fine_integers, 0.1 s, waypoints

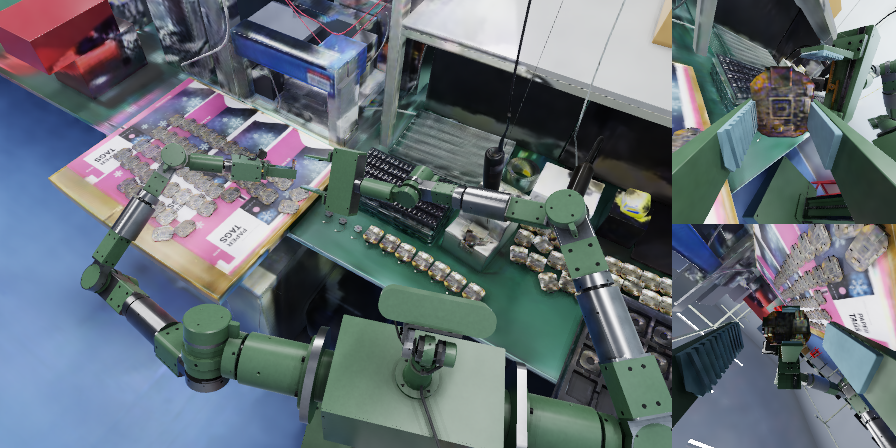R 515 321 234, 33 90 -28, -65 0 -76, 73. L 519 374 216, 31 -92 -25, -69 -40 60, 44. Camera -264 66 1119, 58 14 -80, 23 -97 0
51499,32096,23373,-16267,8924,2184,7287,51910,37444,21635,18364,-5423,8438,4365

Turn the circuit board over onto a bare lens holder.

52311,35634,22117,-16098,9249,2059,6814,51973,37649,21854,18435,-5435,8494,2927
